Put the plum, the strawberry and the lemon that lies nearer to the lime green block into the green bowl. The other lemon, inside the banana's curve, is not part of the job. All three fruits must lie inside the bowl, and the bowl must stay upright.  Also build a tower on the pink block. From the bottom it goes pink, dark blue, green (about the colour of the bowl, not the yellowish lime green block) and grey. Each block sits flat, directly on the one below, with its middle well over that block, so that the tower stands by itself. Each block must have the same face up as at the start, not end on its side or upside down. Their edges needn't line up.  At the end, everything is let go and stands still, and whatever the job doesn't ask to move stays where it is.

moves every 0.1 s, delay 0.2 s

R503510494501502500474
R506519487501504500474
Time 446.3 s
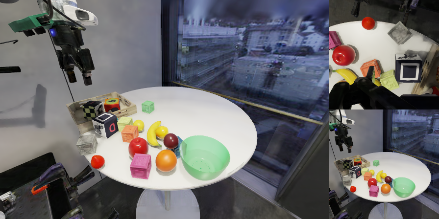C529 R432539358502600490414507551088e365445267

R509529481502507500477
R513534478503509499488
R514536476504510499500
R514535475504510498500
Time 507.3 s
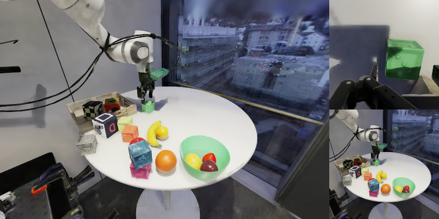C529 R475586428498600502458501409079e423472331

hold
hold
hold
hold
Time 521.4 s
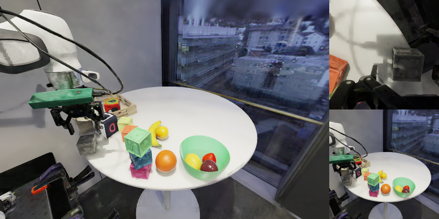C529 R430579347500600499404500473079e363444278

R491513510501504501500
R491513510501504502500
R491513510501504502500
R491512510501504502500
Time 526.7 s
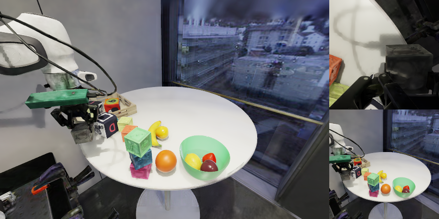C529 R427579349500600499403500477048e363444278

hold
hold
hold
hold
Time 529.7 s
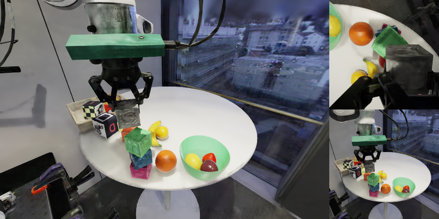C529 R477547327499600503403499477048e374443279

R519514496497499498490
R517513496497499498490
R516514497497499497490
R516514496497500497490
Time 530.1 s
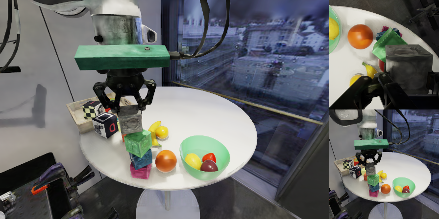C529 R478551326497600502403498477048e377442280

R515513496498500497490
R513511496498500497490
R512509496498500497490
R512507496498500497490
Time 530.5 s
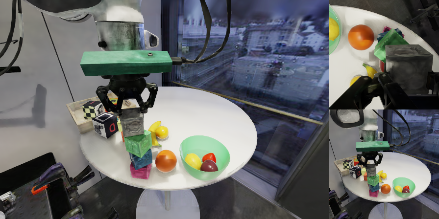C529 R479553327497600502403498477048e379442281

R512506496498500497490
R512506496498500497490
R510506496498500498490
R506505497
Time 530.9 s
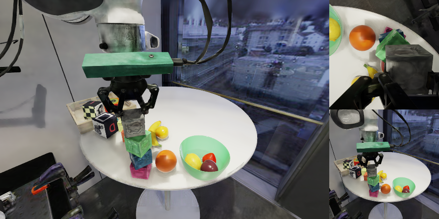C529 R481554326499600502403499477048e379442281

R503503499
hold
R501498501
R500497501
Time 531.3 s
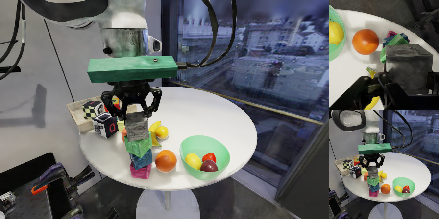C529 R482556325500600500403500477048e381442282

R500498501
R500498501
R500498501
R500498501
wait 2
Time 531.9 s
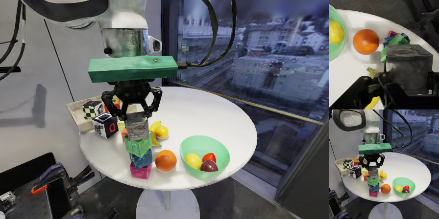C529 R482555326500600500403500477048e381442282

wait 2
R499501499
R499502499
R499502499499500500531
R499502500499500500531
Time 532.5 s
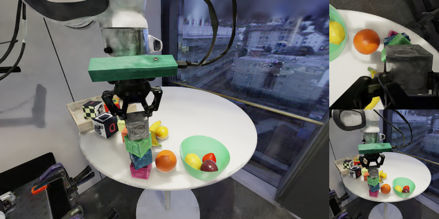C529 R482555326500600500403500477048e381442282

R499502500500500500531
R499502500500500501524
R499493500500500501515
R499485500500500501505
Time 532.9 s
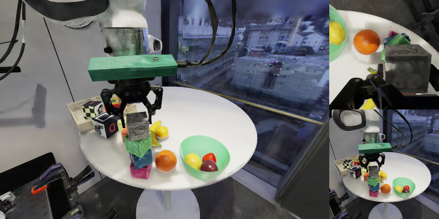C529 R482555326500600500403500477069e381442282

R499469500
R497455499
R497449499
R496448498
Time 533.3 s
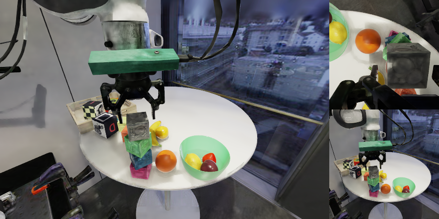C529 R483551326500600500403500477079e380442282

R495464498
R496480497
R496493497
R496499497
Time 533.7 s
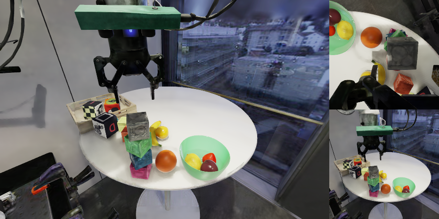C529 R483538326501600500403501477079e375442280

R497500498
R497500498
R498500499
hold
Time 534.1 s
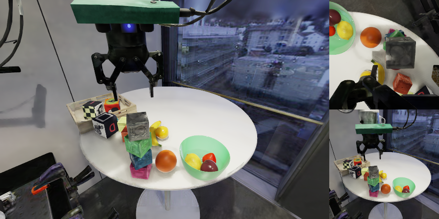C529 R483537326501600500403500477079e375442280

hold
hold
hold
hold
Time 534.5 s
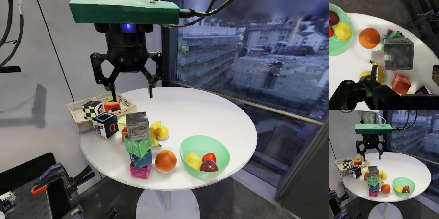C529 R482537325500600500403499478079e375442280

hold
hold
hold
hold
